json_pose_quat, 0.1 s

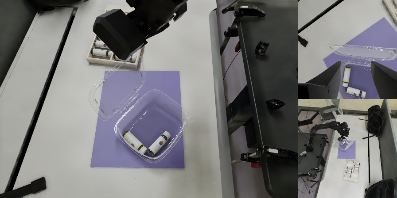R 497 93 295, 51 1 -86, -47 -83 -29, 34. Camera 437 349 577, 5 -45 -89, -100 -7 -2
{"arm": {"position": [0.497, 0.093, 0.295], "rotation": [0.081, -0.923, 0.277, -0.254], "gripper": 0.034}}

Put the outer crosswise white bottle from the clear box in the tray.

{"arm": {"position": [0.502, 0.103, 0.275], "rotation": [0.084, -0.922, 0.284, -0.249], "gripper": 0.033}}
